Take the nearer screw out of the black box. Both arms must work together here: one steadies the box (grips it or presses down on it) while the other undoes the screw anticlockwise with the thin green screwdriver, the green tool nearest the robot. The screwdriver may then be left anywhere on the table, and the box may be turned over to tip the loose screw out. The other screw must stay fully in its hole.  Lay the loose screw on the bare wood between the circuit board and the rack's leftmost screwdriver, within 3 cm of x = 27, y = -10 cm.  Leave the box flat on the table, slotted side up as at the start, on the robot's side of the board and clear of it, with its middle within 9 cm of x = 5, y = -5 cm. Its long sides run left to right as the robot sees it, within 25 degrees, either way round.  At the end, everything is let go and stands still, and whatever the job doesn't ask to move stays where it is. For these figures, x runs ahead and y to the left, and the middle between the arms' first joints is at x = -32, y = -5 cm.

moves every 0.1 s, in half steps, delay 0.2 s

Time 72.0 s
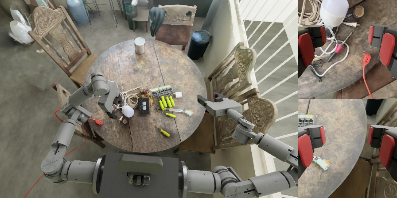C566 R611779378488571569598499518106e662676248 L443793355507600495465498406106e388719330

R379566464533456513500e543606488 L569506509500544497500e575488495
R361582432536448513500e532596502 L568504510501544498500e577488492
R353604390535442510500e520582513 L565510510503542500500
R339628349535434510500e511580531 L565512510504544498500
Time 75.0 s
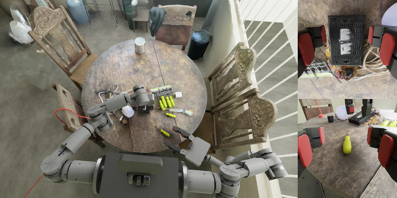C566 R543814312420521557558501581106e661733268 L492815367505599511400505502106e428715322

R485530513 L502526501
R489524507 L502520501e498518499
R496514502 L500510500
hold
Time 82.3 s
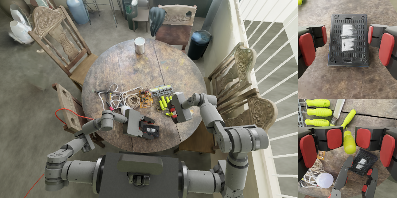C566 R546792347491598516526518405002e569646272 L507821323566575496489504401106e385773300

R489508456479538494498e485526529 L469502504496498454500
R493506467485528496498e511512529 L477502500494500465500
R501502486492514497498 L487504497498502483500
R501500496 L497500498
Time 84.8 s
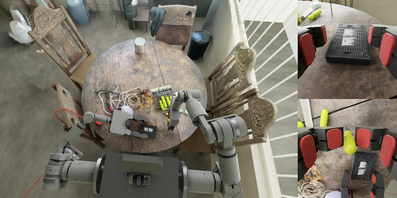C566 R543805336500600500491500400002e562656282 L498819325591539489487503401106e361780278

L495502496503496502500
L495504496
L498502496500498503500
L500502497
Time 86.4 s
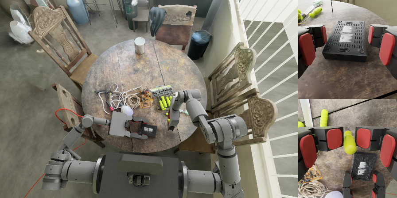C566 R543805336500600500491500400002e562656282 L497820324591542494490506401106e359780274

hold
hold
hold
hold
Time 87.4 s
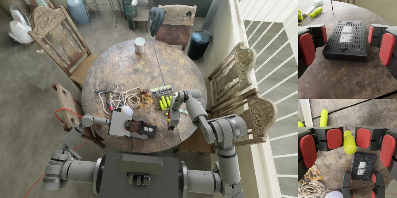C566 R543805336500600500491500400002e562656282 L497820324591541493490505401106e359780274

L499506502
L500506500
L500500500
L500500500
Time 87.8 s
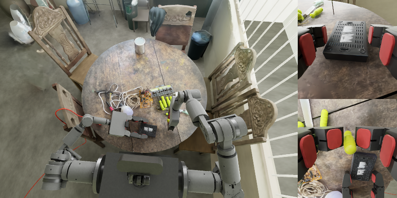C566 R543805336500600500491500400002e562656282 L497820325591541494490506401106e359780274

hold
hold
hold
L500496500
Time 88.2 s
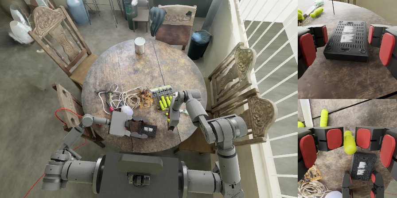C566 R543805336500600500491500400002e562656282 L497820325591541494491506401106e359780275

L499490502
L498490499503506512500
L502492497503510525500
L503494500505512529500
L503496500507512531500
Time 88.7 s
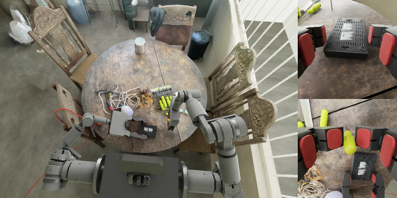C566 R543805336500600500491500400002e562656282 L496821324587548491488504401106e359779279

L500502500504508518500
L500502503503502505500
hold
hold
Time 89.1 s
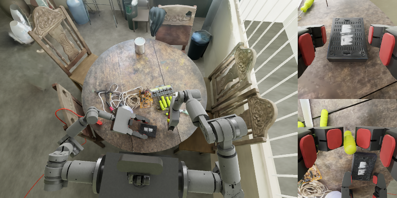C566 R543805336500600500491500400002e562656282 L497819324578561488481505402106e364774292

hold
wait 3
L500500497
L498500496
L498500496
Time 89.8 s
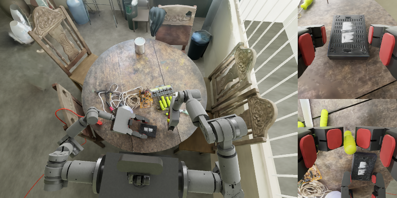C566 R543805336500600500491500400002e562656282 L497820324578562488481505402106e364774292

L499500494
L500502497
L500506500
L500506500
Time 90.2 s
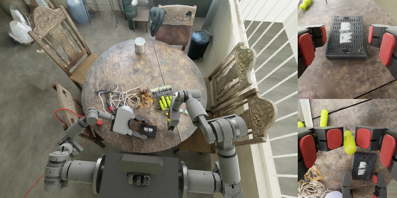C566 R543805336500600500491500400002e562656282 L497820323578561488481505402106e363774291

L500504500
L500504500
L500504500e492494504
L500504500e491492505
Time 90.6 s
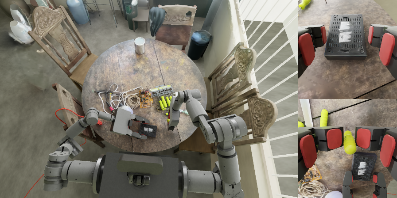C566 R543805336500600500491500400002e562656282 L497820323578561488481505402106e363774291

L500504500
L500506500
L500500500
L500500500
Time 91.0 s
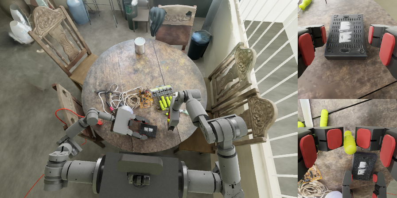C566 R543805336500600500491500400002e562656282 L497821323578561488481506402106e362773292

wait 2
L500500500
L499498502
L499496502
L500496500
L500496500
L499494502
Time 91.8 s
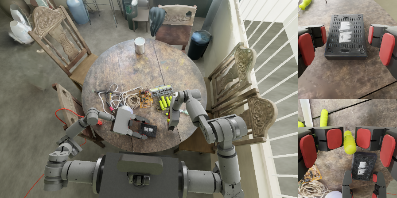C566 R543805336500600500491500400002e562656282 L497821323578561488481505402106e362773292

L499494502
hold
L502498501497496500500
L502498504496494499500
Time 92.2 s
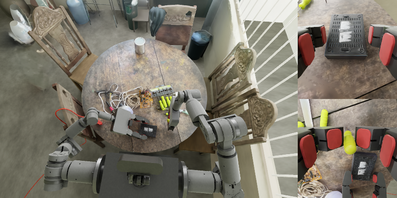C566 R543805336500600500491500400002e562656282 L497820323578561488481505402106e362773292

L502498504496494499500e489492504
L500498503496496502500e489490507
L499496504496496502500
L502494504497496500500
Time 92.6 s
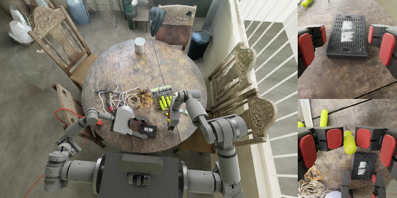C566 R543805336500600500491500400002e562656282 L497821324578561489485502401106e361773292

L500498503497496500500
hold
L500500503494494501500
L500502503492492501500
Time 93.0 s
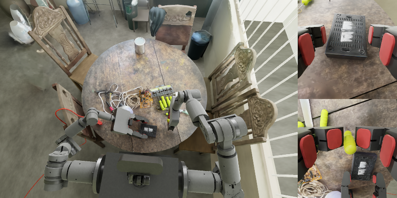C566 R543805336500600500491500400002e562656282 L497820324578562489487499401106e361772293

L502504501492492501500
L500502500494496501500
L500502500e492492504
L500504500e489492504
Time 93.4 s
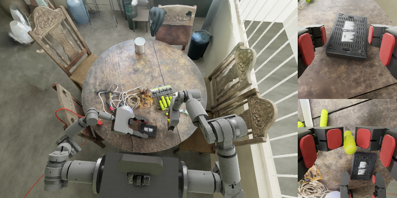C566 R543805336500600500491500400002e562656282 L497820325578562490492494400106e361772292

L500504500
L500504500
L500504500
hold
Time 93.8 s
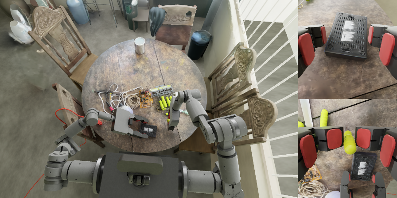C566 R543805336500600500491500400002e562656282 L497821325578561490493493400106e360772293

hold
L501500496
L501500496
L501500496
L499500494e487494500
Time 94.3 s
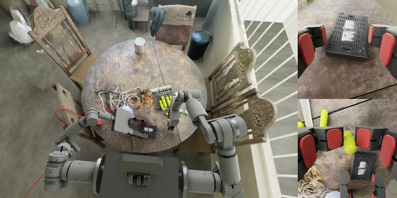C566 R543805336500600500491500400002e562656282 L497821325578562490493494400106e360772293

L499500494e486492502
L498500496
hold
L501500496
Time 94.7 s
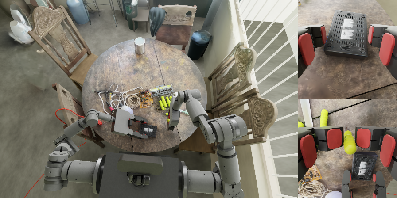C566 R543805336500600500491500400002e562656282 L496822324578562490493494400106e359771292

L501500496503502500500
L499500494506504499500
L501500496
L500502497504504498500
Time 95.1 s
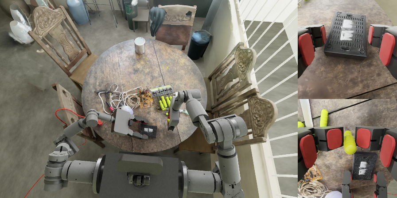C566 R543805336500600500491500400002e562656282 L497821324578562490492495400106e358771292

L500504497507504498500e488492503
L500504497507506498500e488490503
L500504497506506499500
L500502497504504498500
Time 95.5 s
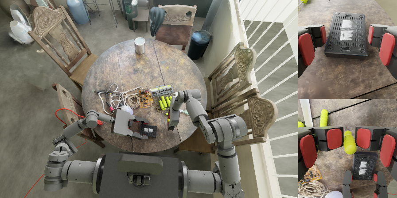C566 R543805336500600500491500400002e562656282 L497822323579561491489499401106e357770292

L500504500505502497500
L500504500505502494500
L498504499504502495500
L497502500500498490500
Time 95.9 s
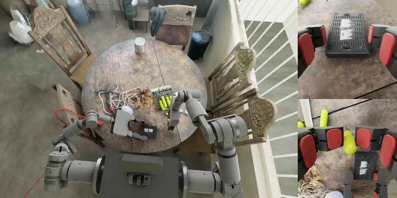C566 R543805336500600500491500400002e562656282 L497822322580560490486503401106e355770291

L497502500498496483500e471502465
L496504499498496480500e471502462
L497502500499496489500
L497502500497498490500
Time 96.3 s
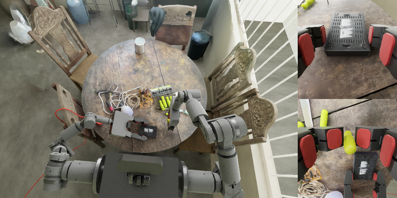C566 R543805336500600500491500400002e562656282 L496823322585553492487505401106e352771286

L497502500499498489500
L497500500498496486500
L497502500499498489500
hold
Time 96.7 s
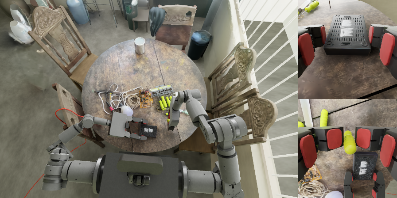C566 R543805336500600500491500400002e562656282 L496823323589545493489506401106e350772281

hold
L500500500
L500500500
hold
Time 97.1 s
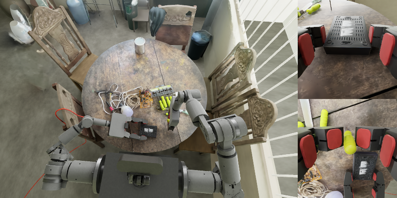C566 R543805336500600500491500400002e562656282 L495823323591542493490506401106e349773278

L501500498
L501500496
L501500496
hold
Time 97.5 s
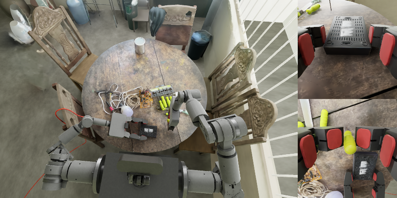C566 R543805336500600500491500400002e562656282 L496823322591542493490505401106e349773279

hold
hold
hold
R500502500 L500500500501496498460
R500504500 L500500500500494500460
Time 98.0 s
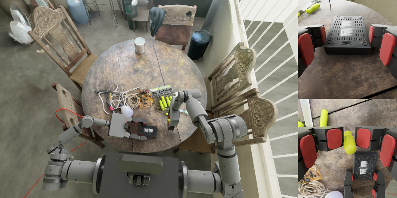C566 R543805336500600500491500400002e562656282 L496823323591542493490505401106e349773278

R500510500 L504500498500494500460
R500514500e520502516 L508498499502494501460
R500512500e526500518 L513500500500496500460
R504508501 L514500501500496500460
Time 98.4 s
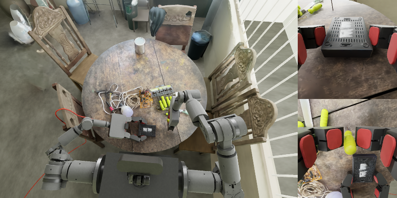C566 R543806337500600500491500400002e562656282 L496823323590542497494506400074e349774276

R503504500 L514498501
R504504498 L513498500
R506504499 L507498501
R506504499e523500513 L504500501
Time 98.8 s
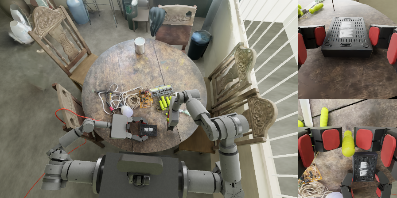C566 R543807337500600501491501400002e566657284 L498823323590543499496505400074e350775275

R504504498e525500514
R504504501 L502500501e492492504
Le491492505
hold
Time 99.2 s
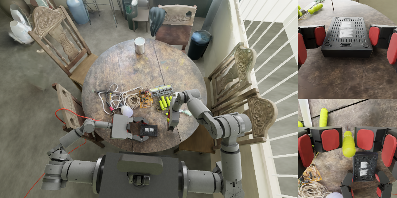C566 R543808337500600500491500400002e569657286 L499823323590543498496505400074e350775275

hold
hold
hold
hold
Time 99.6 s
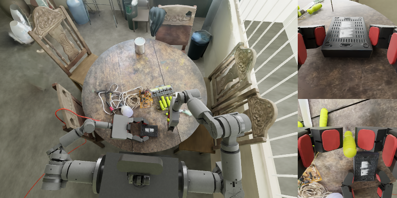C566 R543808337500600500491500400002e569657286 L500824322590543498496505400074e349775276

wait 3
R498484499
R496468499
R473458492
R453456486
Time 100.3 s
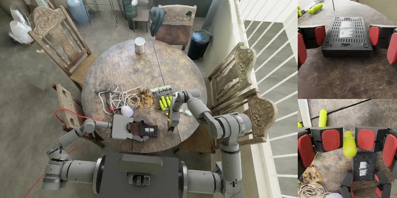C566 R544806336500600499491499400002e568656285 L500824323591542499496505400074e349774276

R438464479e481494482
R432470477e477498487
R426478475
R424486474
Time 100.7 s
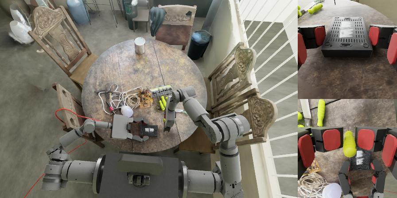C566 R534798333500600500491500400002e564654281 L500824323591542499496505400074e349774276

R440494483
R454502487
R477512494e503510515
R492520497e517508524
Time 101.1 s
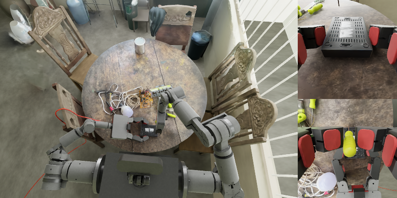C566 R520795329500600500491500400002e558656279 L500824323591542499496505400074e349774276

R503514502
R502504501
hold
hold
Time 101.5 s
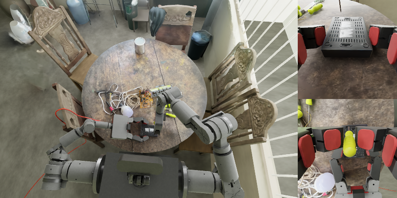C566 R518798329501600500491500400002e558658282 L500824323591543499496505400074e349774276

R500502510
R498502519
R499504512
R500506503e515506517
R500506500e519504518
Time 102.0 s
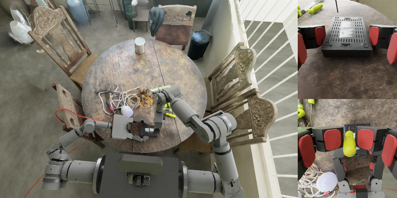C566 R517798331500600500491500400002e559659283 L500824323591543499496505400074e349774276

R500504500
hold
hold
hold
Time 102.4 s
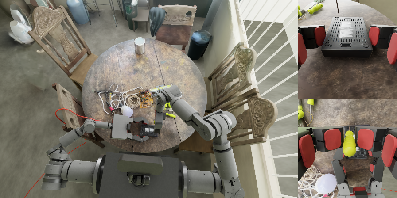C566 R518799331501600499491500400002e560660286 L500824323591543499496505400074e349774276

hold
R497502500
R496502502
R496500502
R496500502e510506513
Re515506514
R500504500
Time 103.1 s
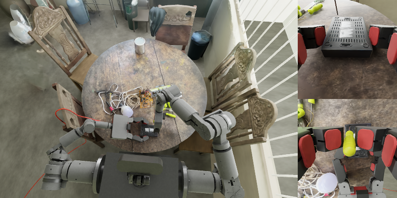C566 R517799332501600500491500400002e560660286 L500824323591543499496505400074e349774276

R500504500
R500504500
R501506498
R500504500e513506513
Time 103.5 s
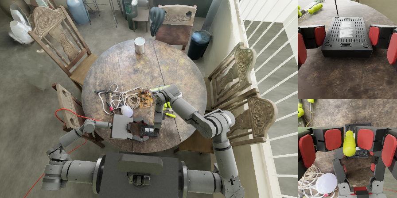C566 R517800331501600500491500400002e562661288 L500824323591543499496505400074e349774276

R500504500e516506515
hold
R502504501
R500504500
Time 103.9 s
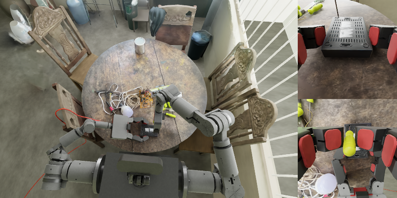C566 R517801331501600500491500400002e563662290 L500824323591543499496505400074e349774276

R500506500
hold
R498504499e513506513
R500504500e515506514
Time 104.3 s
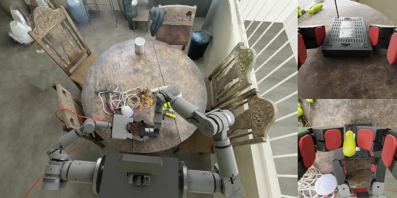C566 R517801331501600500491500400002e564663290 L500824323591543499496505400074e349774276

R503504500
R500504500
R500504500
hold
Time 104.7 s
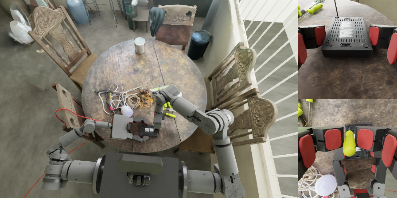C566 R517802331501600500491500400002e565664292 L500824323591543499496505400074e349774276

R500504500
R500504500e511508511
R498504499e513508513
R500500500
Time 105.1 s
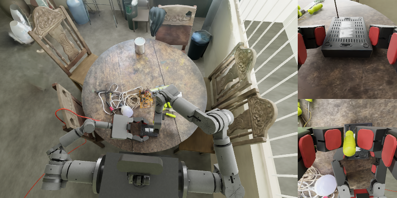C566 R517803332501600500491500400002e565664292 L500824323591543499496505400074e349774276

R500500500
hold
hold
R498502499500486500499
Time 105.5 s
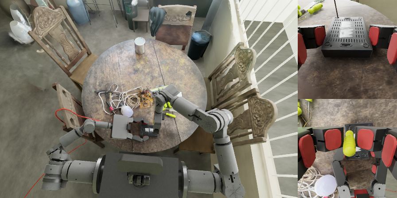C566 R517803332500600500491500400002e567665294 L500824323591543499496505400074e349774276

R498504499500472500499
R497502495500436500499
R495500491500406500499
R496500489500394500499
R499502489500394500499
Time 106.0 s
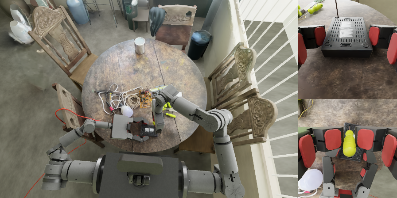C566 R516803331500600500526500403002e568666295 L500824323591543499496505400074e349774276

R500502490500394500499
R503500490500394500499e512500504
R507500491500394500499e512496501
R509500492500394500499
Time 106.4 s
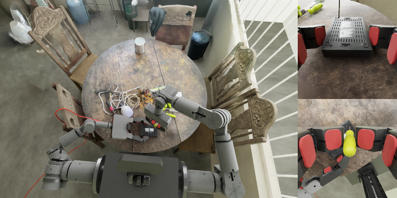C566 R515803328500600499587500450002e572668298 L500824323591543499496505400074e349774276

R509500495500394500499
R509502495500394500499
R512502497500392500499
R513500500502392501499e513498503
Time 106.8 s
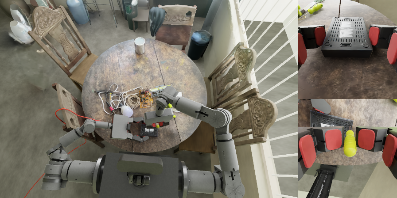C566 R517803326500600499596500527002e576668300 L500824323591543499496505400074e349774276

R512500501502394501499e510494497
R512500504500396500499
R511502506500394500499
R511502506500394500499e505504504
